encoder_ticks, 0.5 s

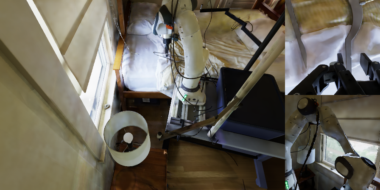R joints -13 29 -47 -126 25 129 -84, 229 -424 107, -15 20 -97, -10 97 21, 36. Camera 130 804 991, 17 -60 -78, -96 -27 0
1895,2374,1512,615,2333,3521,1094,36

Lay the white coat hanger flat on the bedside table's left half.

1850,2402,1566,603,2364,3568,1057,33
